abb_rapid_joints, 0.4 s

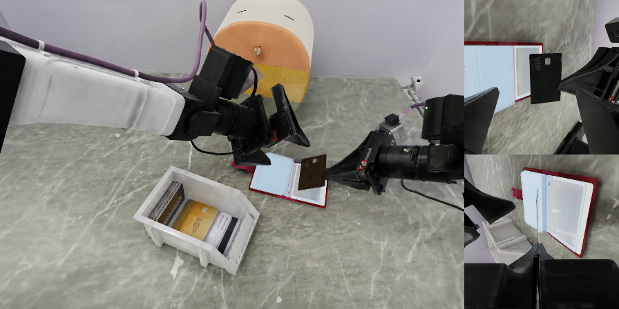R joints -8 95 40 2 -47 34, 330 -214 68, 51 66 -54, -16 -55 -82, 0. L joints -41 123 84 3 19 -52, 368 -126 89, 36 -75 -55, -16 -64 76, 91. Camera -14 -20 501, 66 -1 -75, 1 -100 3
T_ROB_R: MoveAbsJ [-8.0,94.5,39.8,1.6,-46.8,33.8], vmax, fine, tool0;
T_ROB_R: g_MoveTo 0.4;
T_ROB_L: MoveAbsJ [-41.4,122.9,83.6,3.3,19.1,-51.5], vmax, fine, tool0;
T_ROB_L: g_MoveTo 91.2;

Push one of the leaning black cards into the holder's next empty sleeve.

T_ROB_R: MoveAbsJ [-7.9,95.4,39.6,4.0,-45.5,35.2], vmax, fine, tool0;
T_ROB_R: g_MoveTo 0.0;
T_ROB_L: g_MoveTo 91.6;
